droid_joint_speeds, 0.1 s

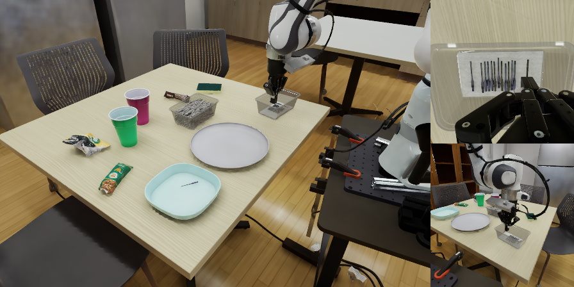R joints -34 23 4 -134 -4 156 -9, 443 -242 61, -2 2 -100, 32 95 1, 3. Camera 215 790 583, 35 -74 -58, -91 -42 -1

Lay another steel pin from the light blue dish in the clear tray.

[0.02, 0.08, -0.02, 0.01, -0.01, 0.07, 0.01, 1.00]
